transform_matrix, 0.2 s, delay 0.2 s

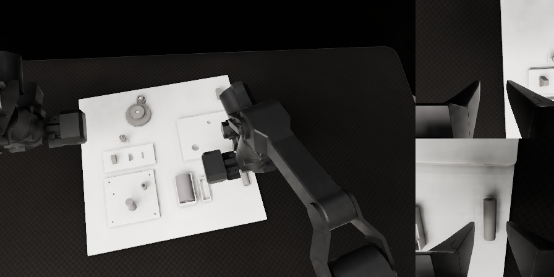R 417 -91 41, 3 1 -100, 21 -98 0, 33. L 456 312 125, 26 4 -97, 13 -99 0, 28. Camera 146 0 778, 43 -1 -90, -1 -100 1
right matrix: 0.976 0.215 0.034 0.417 0.215 -0.977 0.007 -0.091 0.034 0.001 -0.999 0.041; gripper: 0.033
left matrix: 0.957 0.131 0.257 0.456 0.126 -0.991 0.038 0.312 0.260 -0.004 -0.966 0.125; gripper: 0.028

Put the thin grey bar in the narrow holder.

right matrix: 0.975 0.219 0.034 0.417 0.219 -0.976 0.007 -0.091 0.035 0.001 -0.999 0.026; gripper: 0.032
